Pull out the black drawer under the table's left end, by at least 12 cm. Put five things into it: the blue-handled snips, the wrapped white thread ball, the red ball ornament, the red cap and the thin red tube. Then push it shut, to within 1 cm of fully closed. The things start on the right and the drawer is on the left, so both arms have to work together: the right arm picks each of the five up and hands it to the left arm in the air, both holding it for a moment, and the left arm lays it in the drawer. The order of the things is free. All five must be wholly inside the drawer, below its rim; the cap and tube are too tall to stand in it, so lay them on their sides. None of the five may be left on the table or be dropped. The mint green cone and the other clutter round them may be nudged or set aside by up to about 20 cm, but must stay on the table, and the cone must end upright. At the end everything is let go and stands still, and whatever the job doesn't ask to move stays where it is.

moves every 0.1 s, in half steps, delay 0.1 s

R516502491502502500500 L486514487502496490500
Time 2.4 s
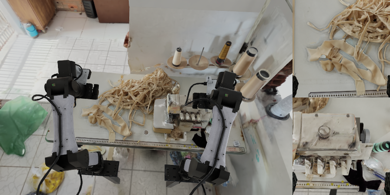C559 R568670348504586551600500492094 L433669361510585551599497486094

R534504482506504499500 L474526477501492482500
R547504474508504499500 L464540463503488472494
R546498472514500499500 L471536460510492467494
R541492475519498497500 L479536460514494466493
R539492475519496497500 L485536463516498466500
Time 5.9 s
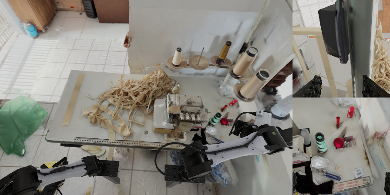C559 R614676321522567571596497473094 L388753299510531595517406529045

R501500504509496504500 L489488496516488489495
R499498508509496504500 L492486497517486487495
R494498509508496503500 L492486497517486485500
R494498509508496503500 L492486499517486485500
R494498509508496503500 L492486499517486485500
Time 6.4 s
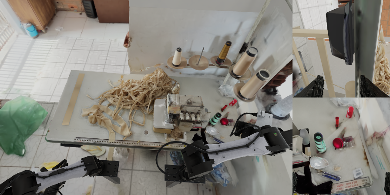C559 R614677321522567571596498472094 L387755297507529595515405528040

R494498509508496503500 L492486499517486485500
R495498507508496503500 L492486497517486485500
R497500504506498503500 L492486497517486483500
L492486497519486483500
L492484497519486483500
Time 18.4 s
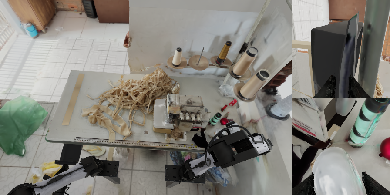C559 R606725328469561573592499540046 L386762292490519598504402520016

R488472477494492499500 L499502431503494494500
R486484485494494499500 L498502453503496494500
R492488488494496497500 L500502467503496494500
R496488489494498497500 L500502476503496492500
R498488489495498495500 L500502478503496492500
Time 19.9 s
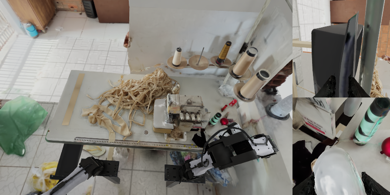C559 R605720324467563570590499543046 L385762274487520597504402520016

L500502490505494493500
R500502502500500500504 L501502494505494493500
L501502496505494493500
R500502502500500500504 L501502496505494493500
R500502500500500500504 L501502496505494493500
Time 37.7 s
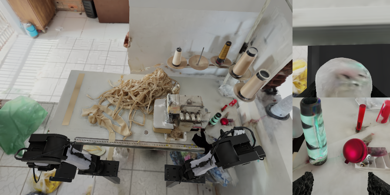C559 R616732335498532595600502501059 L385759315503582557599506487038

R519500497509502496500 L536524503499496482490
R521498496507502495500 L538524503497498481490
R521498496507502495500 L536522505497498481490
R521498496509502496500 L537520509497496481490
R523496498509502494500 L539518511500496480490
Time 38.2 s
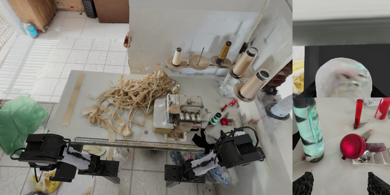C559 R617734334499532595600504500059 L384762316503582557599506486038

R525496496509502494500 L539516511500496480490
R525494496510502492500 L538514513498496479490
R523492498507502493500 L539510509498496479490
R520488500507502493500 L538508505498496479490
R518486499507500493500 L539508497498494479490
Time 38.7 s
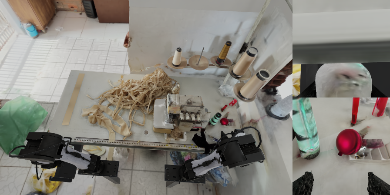C559 R619737334500531595600504498059 L384764318503582557599507486038

R516486499507500493500 L539508497498494479490
R514486499507500493500 L541508497498496479490
R516486499505500493500 L541508497498496479490
R514488499505500493500 L537506497497498481490
R512490500503500494500 L533504498499498484490
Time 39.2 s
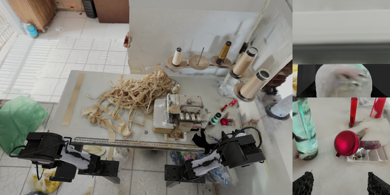C559 R620736334501529596600503498059 L385764318503582557599505488038

R508492501 L527504497499500486490
R504496501 L523502498498500489490
L514502499499500494490
L506500499
hold
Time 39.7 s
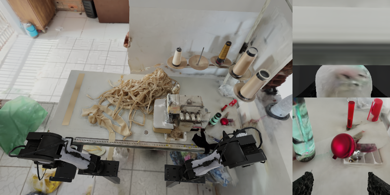C559 R621735334501528596600501498059 L389765318509582557599498488038

hold
hold
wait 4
R502508525500504500500 L498498500500500502514
R503516547500506500500 L496498499500500502505
R500528565500508502500 L496490497500500502513
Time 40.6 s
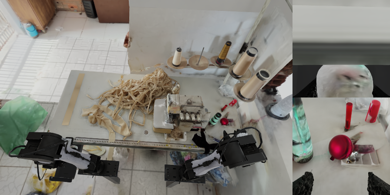C559 R622734335502527596600500498059 L390765318509582557599497488044

R496540575497512504500 L495482493500500502509
R506534556495514503500 L496466489500500502507
R514520537496514499500 L493454484
R516512521498514498500 L490438476
R513512517496512499500 L489426470
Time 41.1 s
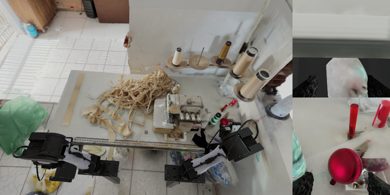C559 R622738347504526596600501496059 L391760316509582556599496490054

R505518517496508501500 L486416463502506502500
R503518519496508501500 L490412457502506502500
R504516513496506499500 L500438469502508500500
R504514513496506499500 L508438469502508498500
R506512513496506497500 L508436469500510498500
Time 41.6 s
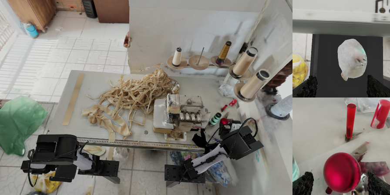C559 R621740349504526596600502495059 L388748309507582556600498491054

R506512513496506499500 L497438471502508502500
R506514513496506499500 L495440473501508504500
R508512514496506497500 L502448476502508502500
R508510514496506497500 L500450476500506502500
R508510514496506497500 L496454477499506504500
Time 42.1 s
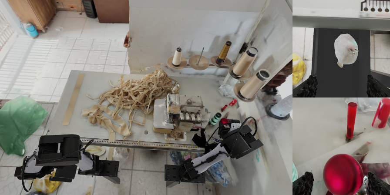C559 R621741350504527596600502495059 L388740304509582557599496490054

R508508512496506497500 L495458481499506504500
R508510512496506497500 L497464483499506504500
R508510512496506497500 L497466485499506504500
R508510512496506497500 L495466485499504506500
R508510512496506497500 L493464484501504506500
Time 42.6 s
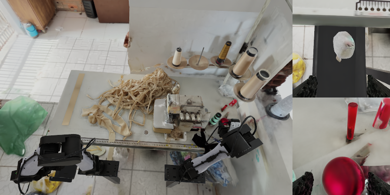C559 R621741352504527596600502495059 L389736301510582557599495489054

R508508510496506497500 L491466484501504506500
R509508508496506497500 L492472488499504506500
R507508507498506498500 L493478493499504506500
R507508507498506498500 L495480495499504506500
R507508505496504497500 L493480495499504506500
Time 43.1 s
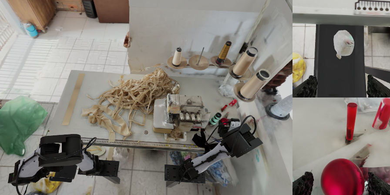C559 R622741353505527596600502494059 L389734300510581557599495489054

R505506505 L491482494499504506500
R506504501 L491482494499504506500
R502502500 L491484496499502506500
L496490497
L500496498
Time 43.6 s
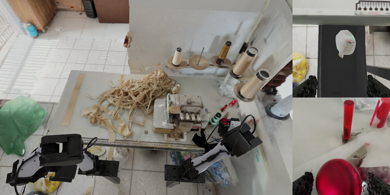C559 R622742353507528596600501492059 L388732299509582557599497488054

L500500500
hold
hold
hold
R498500500500500500460
R498500500500500500460
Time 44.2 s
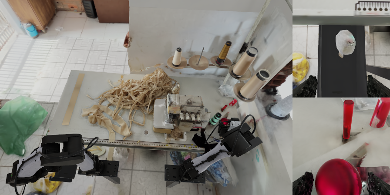C559 R622742353507528596600501492050 L388731299509582557599497488054

R498500500500500500460
R498500500500500500460
R498500500500500500460
R498490498
R499478494
R498464489
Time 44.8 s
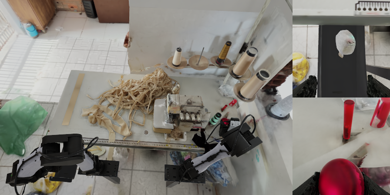C559 R622742353507528596600501492042 L388731299509582557599497488054

R498446487
R500452488
R496470491
R496490491
R496494491
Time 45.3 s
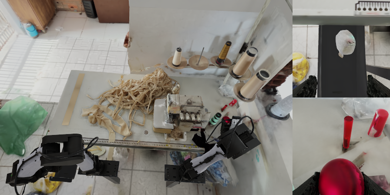C559 R622736353507528596600500493042 L388731299509582557599497488054

R498492491
R498490491
R499490494
R499490496
R496492497
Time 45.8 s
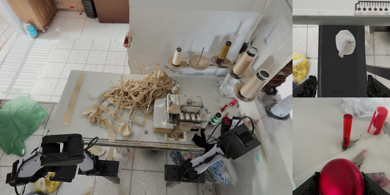C559 R622736352507529595600501492042 L388731299509582557599497488054

R494498497
R494500499
R496500499
hold
hold
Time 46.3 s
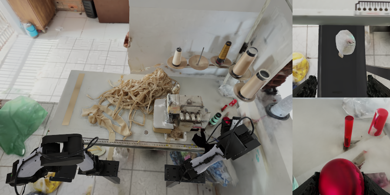C559 R622736352507528596600501493042 L388731299509582557599497488054

hold
R500490480500500500504 L507482516497500493500
R499482461 L516462533494498487500
R496474442 L534450549494498479500
R491474437 L555442557495494473500
R476476443501494504500 L573448556494492466500
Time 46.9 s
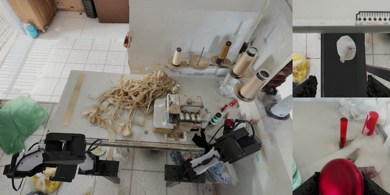C559 R623731346509527596600499491042 L387727305511583554599495486054

R465476447501492506500 L581452556495492462500
R446466462504488509500 L586458552495490460500
R434456472506486511500 L589460549495490462500
R425448488508482512500 L587462545496490465505
R423446498510482514500 L584464540498490467505
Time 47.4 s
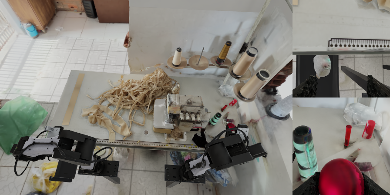C559 R618722337506525597600497494042 L399720316524583551597479487056

R428456503509484516500 L573470534500490469500
R430456507509486518500 L573474532500490467500
R431452512509486516500 L575474532502492468500
R432450514509486516500 L574476530501494470500
R432446516511484516500 L578476529501494470500
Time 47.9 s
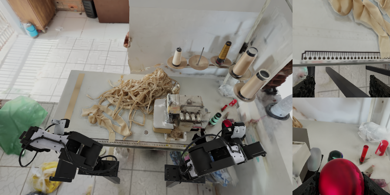C559 R607709336499518598600497502042 L409715323534581549594467489059

R432446516509484520500 L583476525502492468500
R434452516507486520500 L581478523502492468500
R430452516507484520500 L585480522500492465500
R428452515507484520500 L592482521499494461500
R439462513505484519500 L583486515498494465500
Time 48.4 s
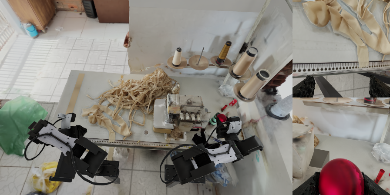C559 R596696339490511599599496511042 L419711329542577549590458489059

R439464511503484519500 L589482516497492461500
R437464513503482519500 L594478517497492459500
R430462514503480517500 L606474520496494455505
R430462514501480516500 L607470518497492453505
R433468510501480516500 L602468519495492450500
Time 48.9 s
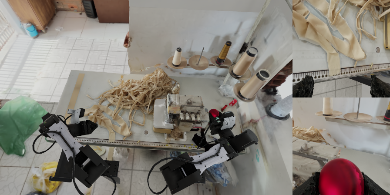C559 R583687341478505597597497522042 L434708333554570547582443489062

R435472510499480516500 L596466520497490451500
R433474510499480514500 L591462523499492451500
R433476510497478514500 L587456524499494451500
R433478508498476512500 L583450525499496449500
R433480508498476512500 L580448527499498449500
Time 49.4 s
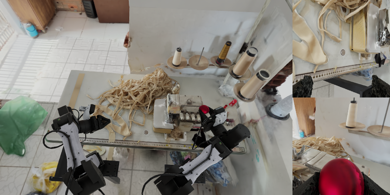C559 R569680342463502593593498537042 L452701336570556544565425492063

R431480508498476510500 L581444525500502447505
R432480506498474510500 L579438525500506447505
R458488507499484506500 L555450520501504460500
R464492508499486506500 L554446518501506460500
R460492507499484506500 L558442515499510459500
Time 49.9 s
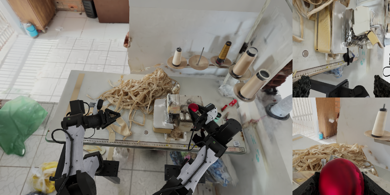C559 R557677342448500585585501552042 L466693339583539540544410495068

R458492507499484504500 L557444510501514462500
R456488506500482502500 L559436513501518460500
R454490506500480502500 L561430513502520458500
R460490507500484502500 L555436510503520462500
R456488506502482502500 L557430509503522462505
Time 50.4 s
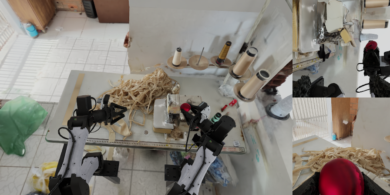C559 R547676341436499577577502564042 L477684342593522531524403498068

R448486505502478502500 L560424507503522460505
R460490507502484502500 L548438503504520468500
R458492507500482502500 L549444501505520472500
R452492507500480502500 L555446498507524475500
R438492505500472502500 L554462494508522479500
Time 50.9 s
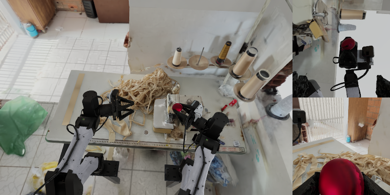C559 R537674340424497565565501576042 L487675344598505520505400502072

R434490506502470502500 L542474493509518485500
R437490511499472504500 L523480494514512490500
R435488510501472504500 L517484495514508492500
R435486510501472504500 L517488495513508494500
R435484512504472503500 L518490493515508495500
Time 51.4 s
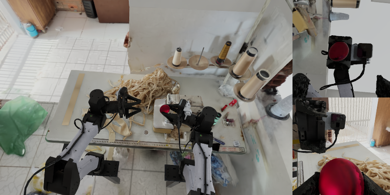C559 R522673338410496543543502590042 L495672343600499510498400505072

R436482515504474503500 L519490495515508497500
R436476517506474503500 L519488495515508497500
R444466518509480504500 L519486497515508497500
R450464519511482504500 L516480499519508495500
R470466519512492502500 L518478499520508493500
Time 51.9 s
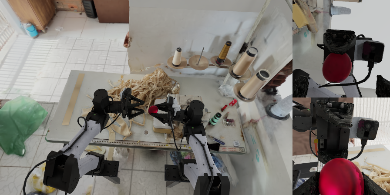C559 R510674337403495522522505597042 L499674343600499504499400507072

R484470519508498501500 L518476499521508494500
R492474519506504501500 L513476498520506493500
R495480517506504501500 L506474499520504493500
R495482517 L502474498520502493500
R495482517 L502476498519502495500
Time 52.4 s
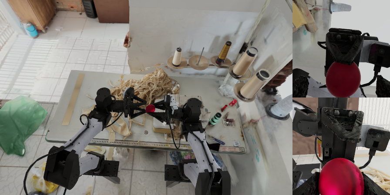C559 R508672338402494518518503598042 L501674343600499501499400507072

R491486517504502503500 L502478498519502495500
R487492514500500502500 L502478498519502495500
R486498512500498502500 L503484496517502495500
R484496509 L503488496515502497500
R484496509500500500500 L500492498511500498500
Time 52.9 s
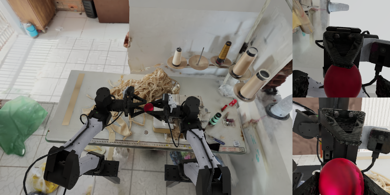C559 R505671339401493515515502599042 L501672343600497501497400502072

R486496510500500500500 L500496500506500499500
R486498512500500500500
R486502512498498500500
R486502512
R486498512502498500500
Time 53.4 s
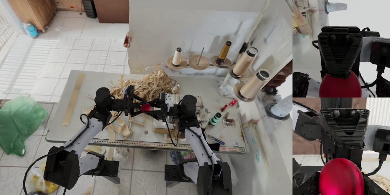C559 R502670339401493511511502599042 L501671343600497500497400498072

R486498510
R484498509502498500500
R490498508
R494498511
R498500510 L500500500498500500494
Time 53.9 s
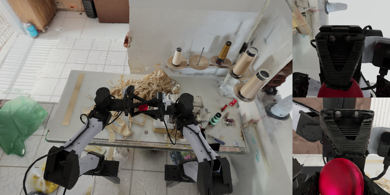C559 R500670339401493507507502600042 L501671343600497500497400498072

R498500510 L500500500498500500494
R499500508 L500500500498500500488
R499500508 L500500500498500500488
R501500508 L500500500498500500488
R501500506 L500502500498500500488
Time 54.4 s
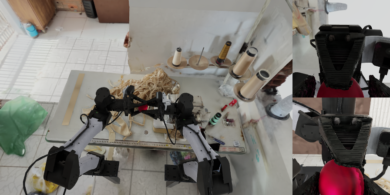C559 R499670339401493508507502600042 L501671343600496500497400498055

R499500504 L500502500498500500488
L500502500498500500488
R500506502 L498502498498500500488
R500508502 L498502498500500500488
R502508502 L498502498500500500494
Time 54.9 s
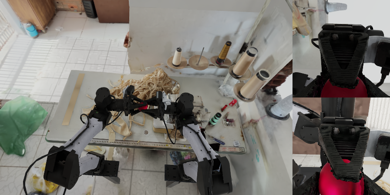C559 R499669340401492508508500600042 L501671343600496500496400498041

R500508502 L498502498500500500494
R500508502 L498502498500500500494
R502506502 L500502498500500500504
R500506502
R500506502
R500506502
R500506502
R502506502
R502506502
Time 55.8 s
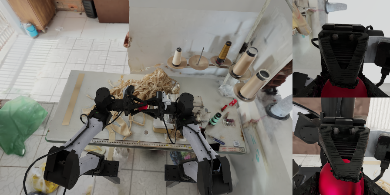C559 R499669340401492508508500600042 L501671343600496500496400499041

R500506502
R502506502
R502504502
R500504502
R500504502
R500504502
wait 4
R502502502500502500524 L500498500502500500490
R502502500500502500524
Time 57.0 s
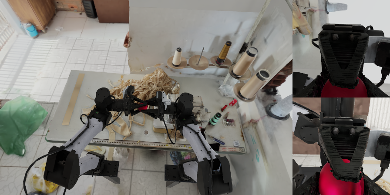C559 R499670340401493509508501600046 L501672343600497500497400499041

R515500497500506500515 L482498501502494500490
R529486487506506501500 L462500505500486500490
R546482484506514501500 L438508505495476503490
R560478483504522501500 L421520508491468506490
R562478481498524502500 L421544508479466512490
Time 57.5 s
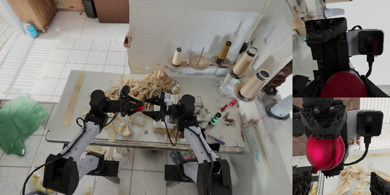C559 R503673342402494519519507598064 L495669342600495508496400493041

R561480479493524503500 L425568509468466517490
R556486482485524503500 L432588506460468519490
R552490483479524506500 L432600504456468518490
R548490484474524507500 L433604500454466518490
R545492486472524509500 L433606498456464518490
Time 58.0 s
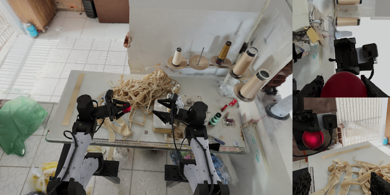C559 R515671341409496541540515590064 L480674343595504531505400498041

R543492488472526509500 L434604494456464520490
R543492488474526511500 L432604494456462520490
R541490485475526512500 L431602489456462520490
R541486487477526512500 L430594485458464521490
R541486487477526512495 L431588479460466521490
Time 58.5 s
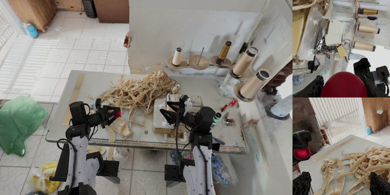C559 R525673342421502561558534574064 L467689344583521552514403517041

R539484487477526512495 L431582475460466521490
R539480487479526512500 L430572473461468521490
R537470486483526513500 L428566471461470521490
R537464485488526512500 L427558466461472521490
R535464484488526512500 L429554465460476519490
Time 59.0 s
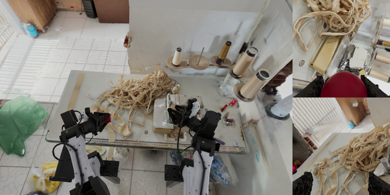C559 R536677342439513578571553547060 L450702341561544566522410538041

R535464484488526512500 L430550461460478517490
R535464486490524512500 L433546457461480515490
R535466486490526512500 L433542453463482514490
R533468486490526512500 L434538451463484512490
R532468483490526512495 L434536447464484510490
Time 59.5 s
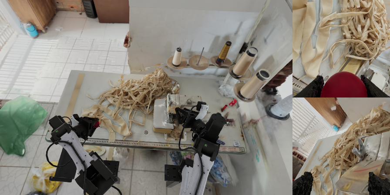C559 R544679342455522587574564523060 L435710338543560567526420555041

R533466486492526513495 L437532446466486508490
R533468486492526513500 L441532442466488506490
R533470486492526511500 L444530441467488502490
R535470486490526510500 L446528439469490502490
R535472488490526510500 L447528435469490500490
